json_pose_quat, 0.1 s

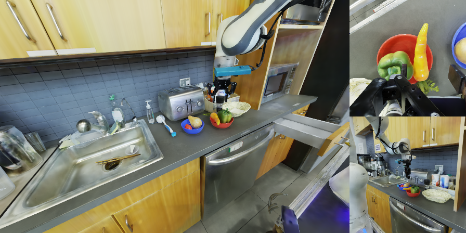R 486 90 330, 6 0 -100, 53 85 3, 60. Camera 76 559 538, 82 -38 -43, -46 -88 -11
{"arm": {"position": [0.486, 0.090, 0.330], "rotation": [0.028, 0.277, 0.961, 0.006], "gripper": 0.060}}

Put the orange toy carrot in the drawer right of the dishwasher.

{"arm": {"position": [0.487, 0.093, 0.321], "rotation": [0.000, 0.285, 0.959, -0.001]}}
